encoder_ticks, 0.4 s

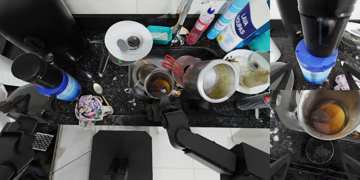R joints -38 58 74 -122 -66 -50 48, 359 -256 63, 42 9 -90, 19 -98 0, 99. L joints -3 -32 -26 132 11 39 -47, 371 222 182, 94 -1 -34, -1 -100 1, 99. Camera 283 -146 624, 26 2 -97, 1 -100 -1
1611,2713,2885,663,1296,1477,2593,99,2009,1686,1748,3554,2171,2493,1510,99

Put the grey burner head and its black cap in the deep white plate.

1623,2715,2884,702,1283,1515,2564,100,2009,1686,1748,3554,2171,2493,1510,99
